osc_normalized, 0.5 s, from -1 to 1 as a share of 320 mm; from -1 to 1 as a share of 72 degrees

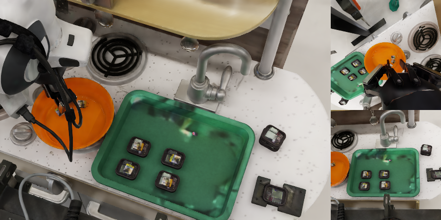R 536 170 78, 0 0 -100, 47 88 0, 41. Camera 153 -209 954, 44 18 -88, 38 -93 0

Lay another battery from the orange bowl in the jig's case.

[0.003, 0.000, -0.004, 0.000, 0.002, -0.002, 0.04]
